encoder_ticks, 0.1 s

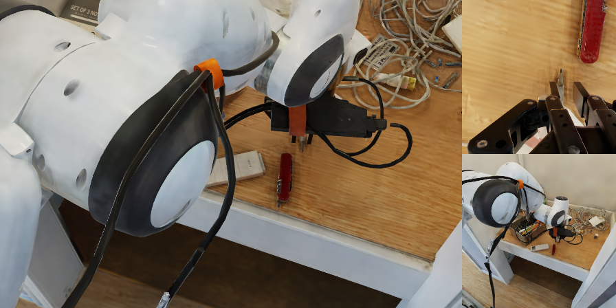R joints -11 44 -1 -97 -1 140 -31, 651 -139 28, -3 0 -100, -35 94 1, 22. Camera 85 -266 930, 46 21 -86, 41 -91 0
1924,2554,2033,945,2040,3642,1695,22

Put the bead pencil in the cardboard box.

1921,2573,2035,950,2043,3672,1694,22
